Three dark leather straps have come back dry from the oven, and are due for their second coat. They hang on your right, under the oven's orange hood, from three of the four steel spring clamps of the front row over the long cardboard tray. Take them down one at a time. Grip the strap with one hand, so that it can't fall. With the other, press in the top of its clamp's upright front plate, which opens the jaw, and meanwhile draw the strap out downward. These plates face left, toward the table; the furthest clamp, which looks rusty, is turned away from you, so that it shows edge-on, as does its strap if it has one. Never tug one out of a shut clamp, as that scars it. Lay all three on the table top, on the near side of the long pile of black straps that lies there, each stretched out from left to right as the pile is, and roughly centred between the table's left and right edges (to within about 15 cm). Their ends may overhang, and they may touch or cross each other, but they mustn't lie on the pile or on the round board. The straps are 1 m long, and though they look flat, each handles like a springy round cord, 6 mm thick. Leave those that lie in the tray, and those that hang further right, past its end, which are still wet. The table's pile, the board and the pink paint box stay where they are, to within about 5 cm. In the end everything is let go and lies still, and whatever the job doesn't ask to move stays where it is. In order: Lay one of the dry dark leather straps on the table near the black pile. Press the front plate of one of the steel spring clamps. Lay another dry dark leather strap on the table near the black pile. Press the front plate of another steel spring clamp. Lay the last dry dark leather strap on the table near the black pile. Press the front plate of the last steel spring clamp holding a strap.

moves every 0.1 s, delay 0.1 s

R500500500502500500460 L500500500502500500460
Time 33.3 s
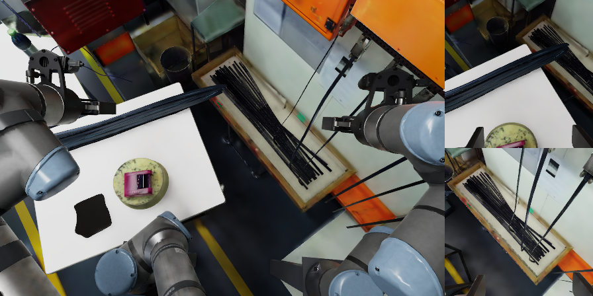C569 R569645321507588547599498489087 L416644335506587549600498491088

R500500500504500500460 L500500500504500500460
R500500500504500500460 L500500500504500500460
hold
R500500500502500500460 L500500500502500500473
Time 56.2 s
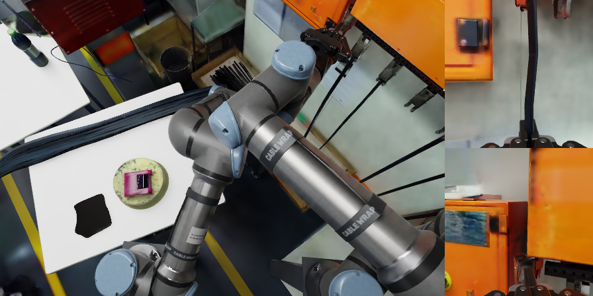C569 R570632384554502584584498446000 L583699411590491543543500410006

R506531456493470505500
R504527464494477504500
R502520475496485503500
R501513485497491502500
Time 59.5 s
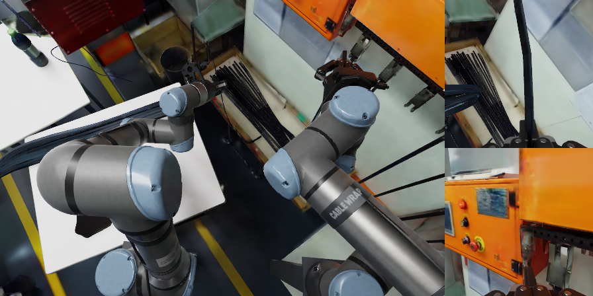C569 R572641371525510596597500475000 L491712398541565564587450495006

L497502498
hold
hold
hold
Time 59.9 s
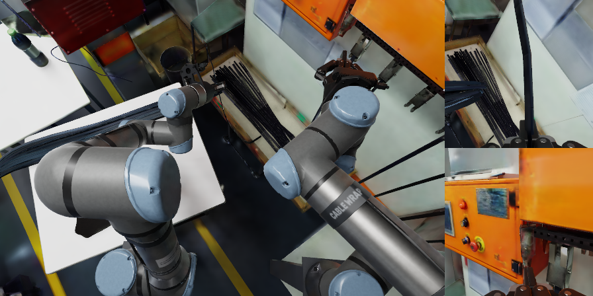C569 R572641371525510596597500475000 L489713397541566563587450497006

hold
L489502502499497500495
L456507506495490501495
L408515507490478502495
L353524503485465503495
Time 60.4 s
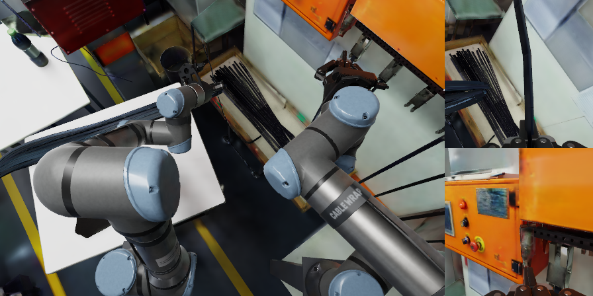C569 R572641371525510596597500475000 L486713398539567564587450500006

L369521501487469503495
L334527486483460503495
L374521485487470502495
L342526465483461501495
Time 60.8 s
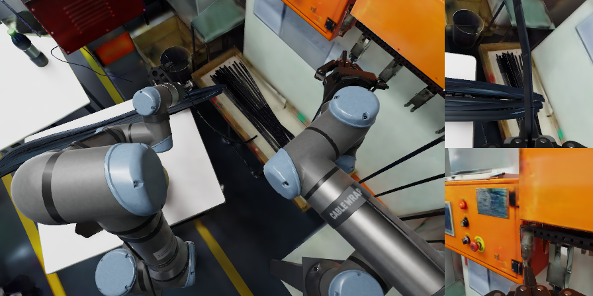C569 R572641371525510596597500475000 L453719398520575563584454529006

L379520469487470501495
L349526446483460501495
L385520454487469500495
L363524430483461500495
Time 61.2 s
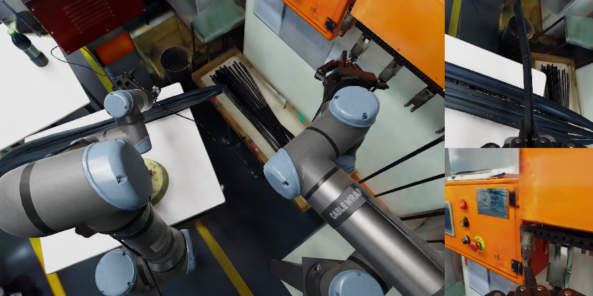C569 R572641371525510596597500475000 L419724390502583556571460557006

L397518442487470500495
L384521421485464499495
L415516437489473499495
L410517423487469499495
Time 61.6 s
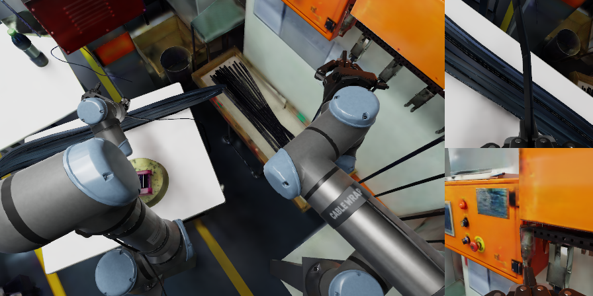C569 R572641371525510596597500475000 L391729375487589544552468579006

L418516420487470499495
L432514428488474499494
L452510447492481499495
L471506466495488499494
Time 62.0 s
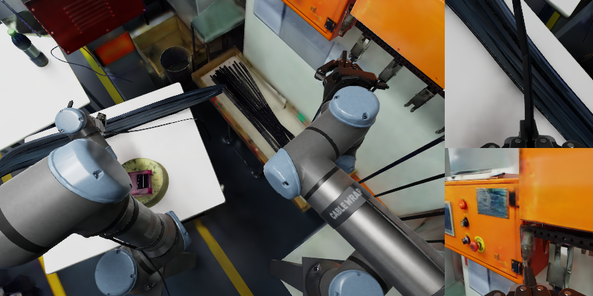C569 R572641371525510596597500475000 L371733358479593531531476592006

L485503482497494500495
L493501491498497500495
L497501496
L498500498
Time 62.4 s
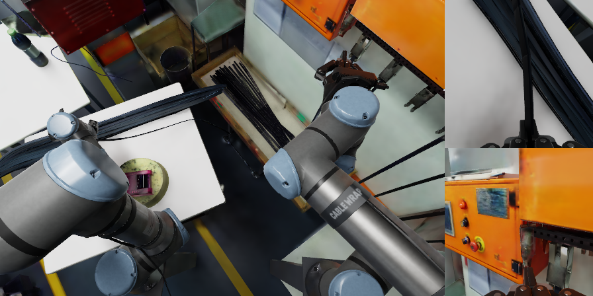C569 R572641371525510596597500475000 L366734351478594526523479595006

hold
hold
hold
hold
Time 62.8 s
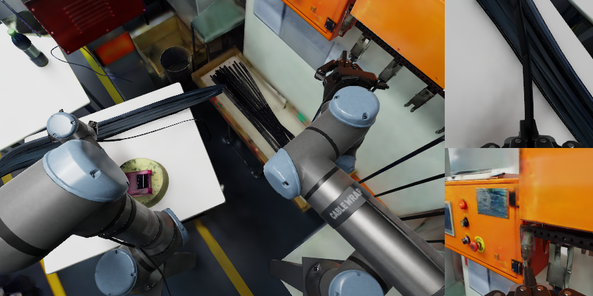C569 R572641371525510596597500475000 L366735351478594525523480595006

hold
hold
L490503501500498500495
L463511500498491498495
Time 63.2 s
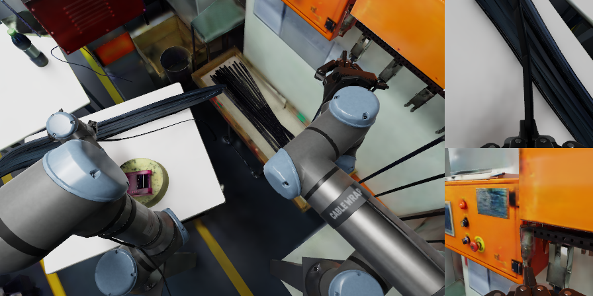C569 R572641371525510596597500475000 L366734351477594525523480595006

L424525496494482496495
L381541487491472493495
L396538487491476494495
L373550473490470492494
